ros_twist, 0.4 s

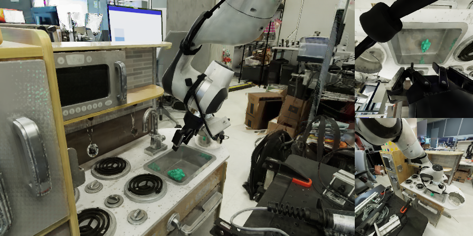R 703 -201 130, 40 3 -91, -7 100 1, 62. Camera 235 408 533, 58 -73 -36, -77 -64 4

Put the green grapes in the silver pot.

twist: {linear: {x: -0.029, y: 0.026, z: -0.028}, angular: {x: -0.01, y: 0.16, z: -0.09}}
gripper: {position: 0.062}
